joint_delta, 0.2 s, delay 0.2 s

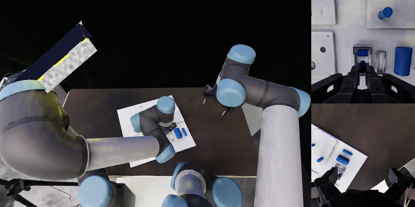R joints -203 -116 116 -88 -89 18, 329 -238 309, -1 3 -100, -65 -76 -1, 85. L joints -241 -89 133 -135 -90 -80, 309 -25 80, 1 0 -100, 32 -95 0, 8. Camera -87 9 934, 57 2 -82, 1 -100 -1

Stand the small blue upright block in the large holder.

L501510505485500502492
